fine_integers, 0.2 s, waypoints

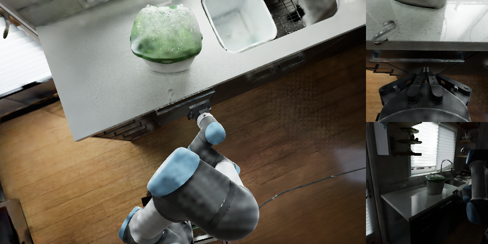R 537 -241 -54, 57 8 -82, 14 -99 1, 1. Camera 360 -129 919, 12 -3 -99, -25 -97 0
53655,-24066,-5369,-29525,-2146,-9320,95

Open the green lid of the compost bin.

54857,-23385,-2037,-30367,-5519,-10816,0
